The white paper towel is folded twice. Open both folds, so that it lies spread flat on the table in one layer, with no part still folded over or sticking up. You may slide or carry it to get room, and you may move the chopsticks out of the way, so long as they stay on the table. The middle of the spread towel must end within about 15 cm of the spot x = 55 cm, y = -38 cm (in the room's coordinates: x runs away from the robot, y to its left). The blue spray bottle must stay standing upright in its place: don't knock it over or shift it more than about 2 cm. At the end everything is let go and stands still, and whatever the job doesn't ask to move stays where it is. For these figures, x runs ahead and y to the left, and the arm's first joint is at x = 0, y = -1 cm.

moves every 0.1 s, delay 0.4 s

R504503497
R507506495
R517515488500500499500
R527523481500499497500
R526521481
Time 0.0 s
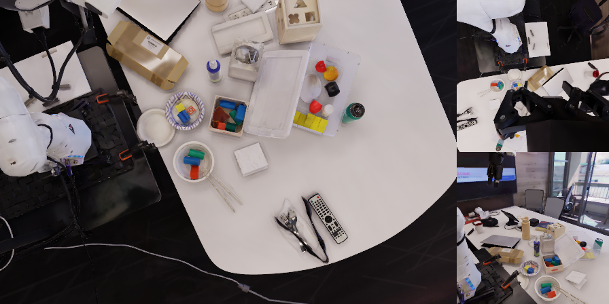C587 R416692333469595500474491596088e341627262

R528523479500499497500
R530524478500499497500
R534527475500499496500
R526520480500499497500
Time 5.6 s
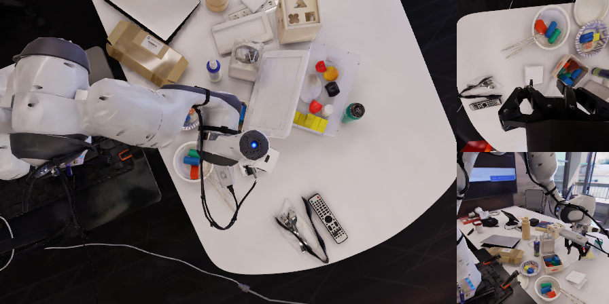C587 R511787261495600498466500594064e425646275

R527525490502500497493
R525521492502499497493
R523518493502499497493
R521515494502500497500
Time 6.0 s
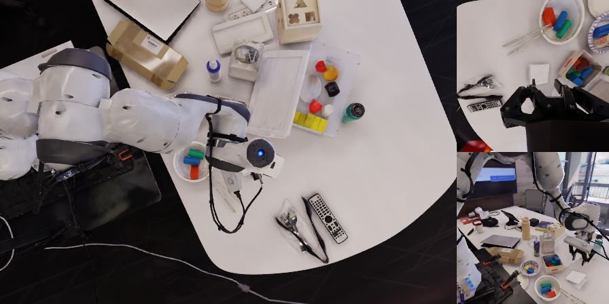C587 R516796256496600498465501594053e432653273

R519513495502500497500
R518511496502500497500
R515507498502500498500
R514506498502500498500
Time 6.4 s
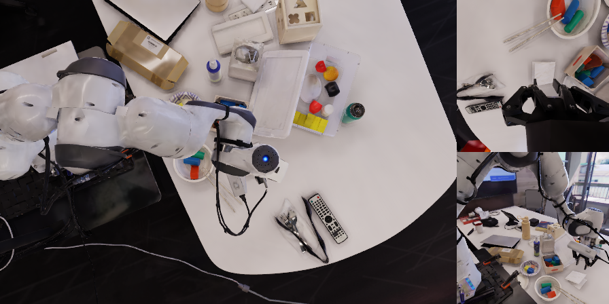C587 R521802254497600498465501594046e436659272

R514506498502500498500
R514507498502500498500
R513507498502500498500
R511505499502500498500
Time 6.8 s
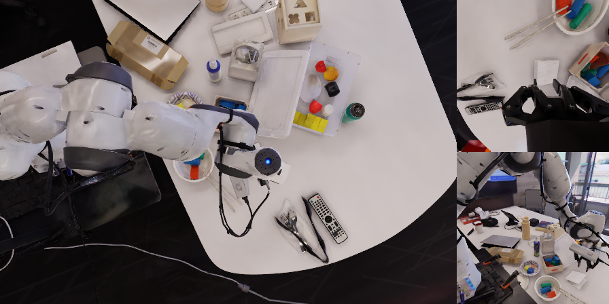C587 R523805252498600498465501594046e438663271

R510503500503499498500
R509501501503499498500
R509500501502500498500
R509499500
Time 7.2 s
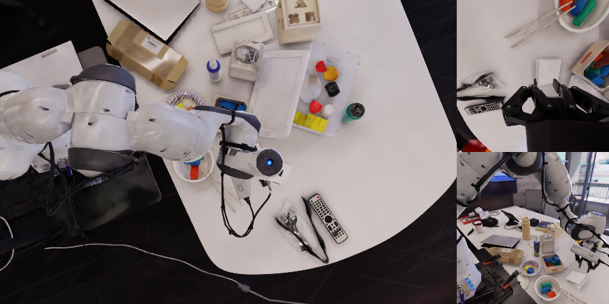C587 R524807251498600497465502594046e439665271

R507500500
R505500500
R502501500
hold
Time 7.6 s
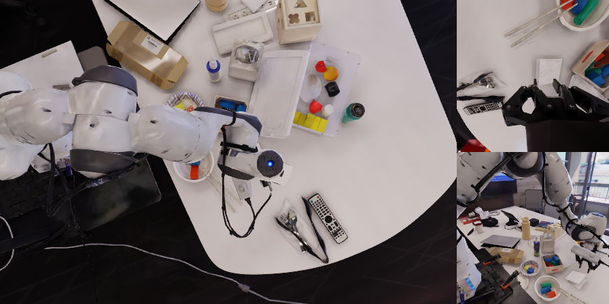C587 R525808251499600498465501594046e440665270

hold
hold
hold
hold
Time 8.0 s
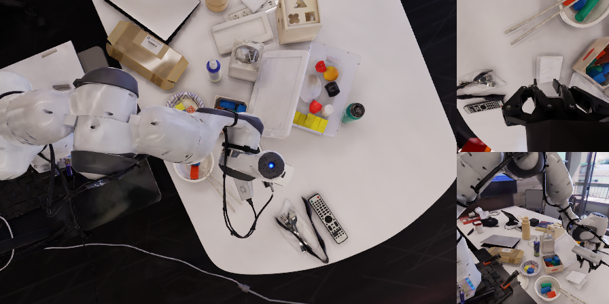C587 R527808251500600499465500594046e440666270

R499504500
R498509500
R496522499
R495534498
R495542498
R496544497
R499541498
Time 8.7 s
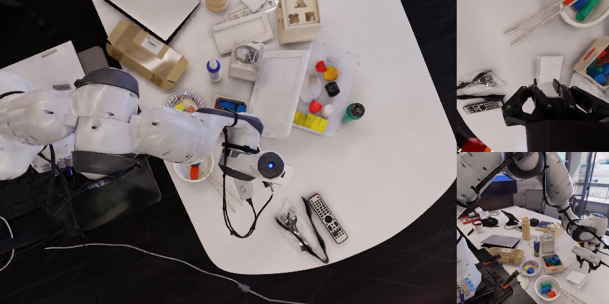C587 R527809251500600499465501594046e441667270

R502537498
R504529499
R505522499
R505513500501500499460
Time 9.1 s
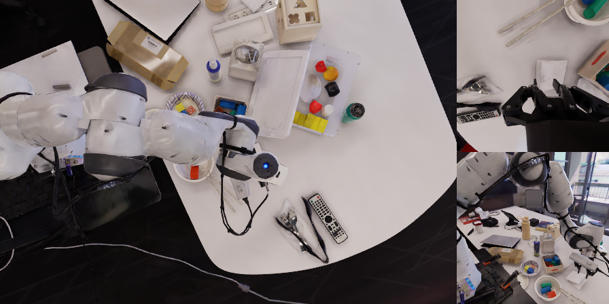C587 R524820251500600499465501594046e443673269

R504506500501500499460
R503502500501500500460
R502500499500500500466
R501499500500500500476
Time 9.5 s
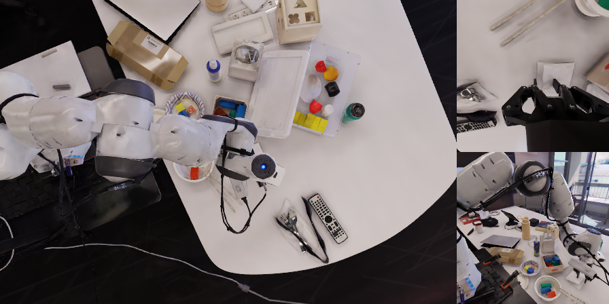C587 R524829251500600499465501594045e446680268

R500500500500500500486
R500500500500500500491
R500500500500500500491
R500500500500500500491
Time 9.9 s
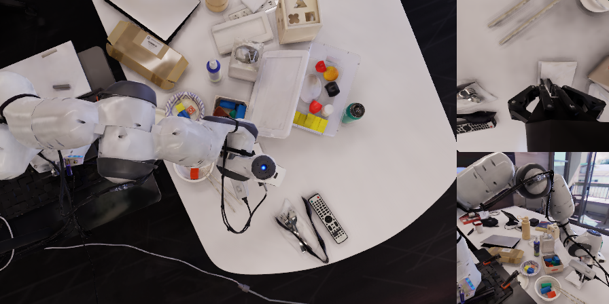C587 R525830251500600500465500594012e446682268

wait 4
R504497498500496500491
R508493496499493500491
R515486492498486500491
R519480488497481500491
R520476484497476500491
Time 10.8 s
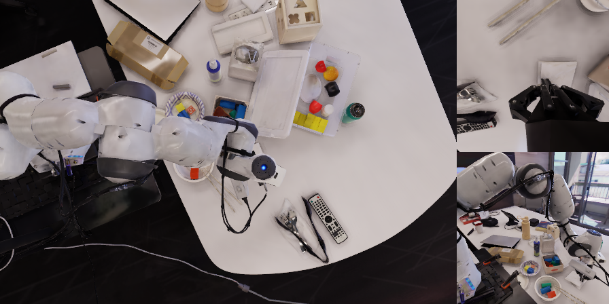C587 R525830251500600500465500594009e446682268

R518474482496474501491
R513476484497477501491
R508477487497481502491
R502483492498488503491
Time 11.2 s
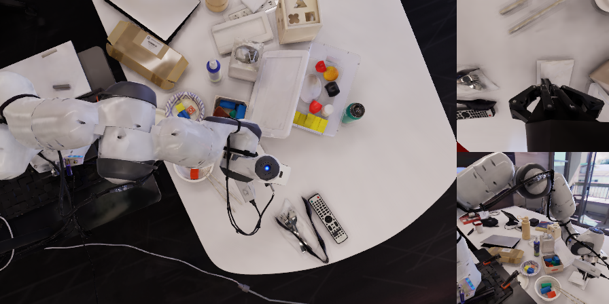C587 R530827249504600499453503588009e446682267

R497488496498493503491
R495492499499496503491
R493494500499497503491
R493494500499498503491
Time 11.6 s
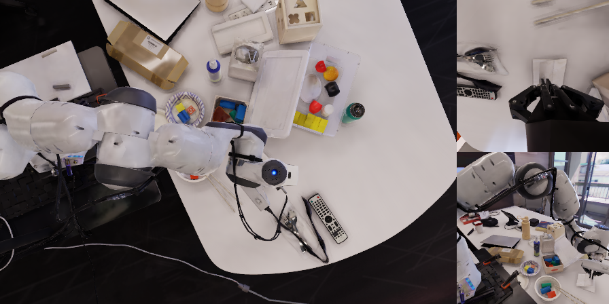C587 R536822244506600497436506576009e446681264

R493494499499498503491
R494493499499499503491
R495494499
R496496500
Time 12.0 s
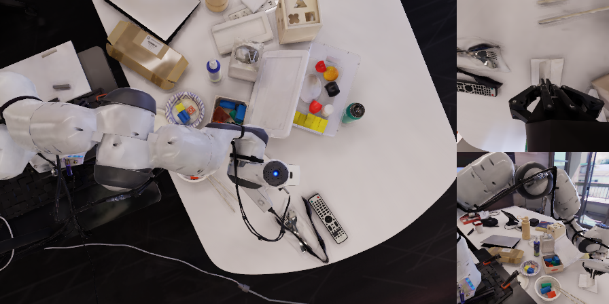C587 R537821244506600497433506574009e445681264

R497498501
R497500501
R497501501
R498501501
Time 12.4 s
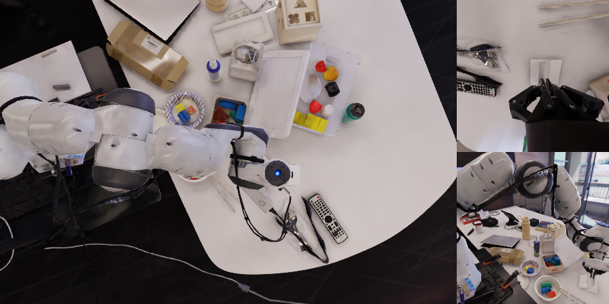C587 R536819244504600496431505572009e445680263

hold
hold
hold
hold
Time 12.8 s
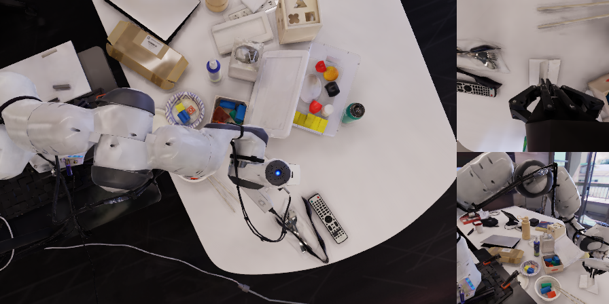C587 R535819244503600496431505573009e445679263

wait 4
R498497503499500498491
R496493506497500497491
R488484514494500494491
R481476520491500492491
R472475526489500491491
